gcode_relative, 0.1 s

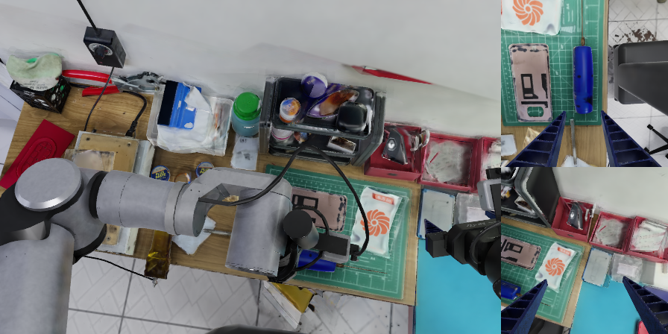R 342 -318 186, 55 15 -82, 27 -96 0, 103. L 260 -51 101, -2 -26 -97, -100 5 0, 48. Camera 168 9 961, 27 3 -96, 13 -99 0

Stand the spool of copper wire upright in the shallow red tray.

T2 G91 G1 X0.2 Y4.8 Z3.8 A0.0 B0.0 C0.0 S48.6
